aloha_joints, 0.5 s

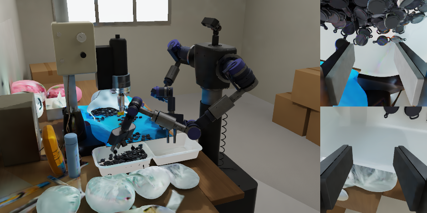R joints 139 -108 -129 -70 24 85 150, 331 209 125, 18 47 -87, -98 -3 -22, 36. L joints 40 91 -83 -65 -24 89 -147, 671 188 130, 25 -43 -86, 87 50 0, 36. Camera 935 1678 930, -32 -88 -34, -94 34 0
[0.702, 1.592, -1.450, -1.139, -0.419, 1.550, -2.569, 0.40, 2.430, -1.886, -2.254, -1.213, 0.422, 1.487, 2.626, 0.40]

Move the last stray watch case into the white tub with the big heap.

done
